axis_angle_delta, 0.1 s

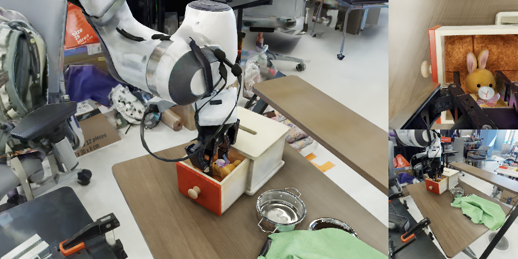R 590 149 83, 8 2 -100, 96 28 8, 44. Camera 217 -340 598, 45 69 -57, 84 -55 0

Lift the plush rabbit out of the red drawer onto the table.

position: 0.1 0.0 0.0; rotation: 0.38 -0.88 0.28 1.3; gripper: 0.4
